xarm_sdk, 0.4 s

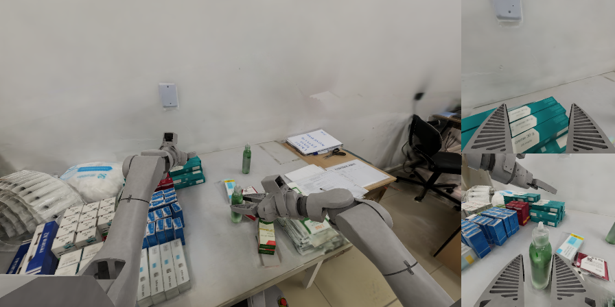R 261 -21 109, 54 68 -50, 78 -62 0, 57. L 513 238 166, 90 1 -43, 1 -100 0, 119. Base. Camera -237 25 613, 86 -2 -51, -1 -100 2
right.set_servo_cartesian([261.4, -21.5, 109.1, -179.7, -59.8, 51.4])
right.set_gripper_position(404)
left.set_servo_cartesian([512.9, 238.3, 166.4, -179.5, -64.6, -0.1])
left.set_gripper_position(841)
base.move(0.0, 0.0, 0.0)

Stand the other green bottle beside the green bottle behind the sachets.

right.set_servo_cartesian([269.9, -13.4, 105.4, -179.7, -59.9, 51.4])
right.set_gripper_position(315)
left.set_servo_cartesian([512.8, 238.3, 166.4, -179.5, -64.6, -0.1])
base.move(-0.1, -0.1, 0.0)
